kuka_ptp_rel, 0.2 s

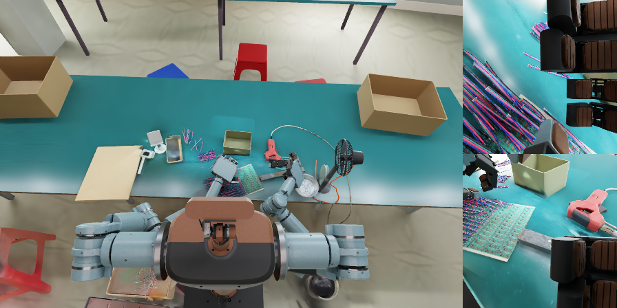R joints 107 -102 46 87 -61 -86 -66, 468 -273 122, 31 75 -58, -46 65 61, 144, tips -79 -43 124, -125 -203 92, -100 -217 86, -14 -82 62, 5 -92 53. L joints -112 -107 -39 41 -60 35 -106, 485 -13 37, 21 29 -93, 98 -7 20, 15, tips -72 84 99, -68 105 103, -46 117 104, -12 82 62, 8 92 54. Camera -156 -18 1219, 53 -1 -85, 0 -100 2

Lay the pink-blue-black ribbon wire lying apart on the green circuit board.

R: GRIP(144.7)
L: PTP_REL {A1 2.11, A2 0.29, A3 -2.09, A4 6.84, A5 -3.64, A6 -3.30, A7 8.22}
L: GRIP(0.0)
L: SET_thumb({thumb_x 0.6, thumb_y 3.2, thumb_z -3.8})
L: SET_index({index_x 2.5, index_y -6.9, index_z -5.0})
L: SET_middle({middle_x 8.4, middle_y -28.0, middle_z -24.9})
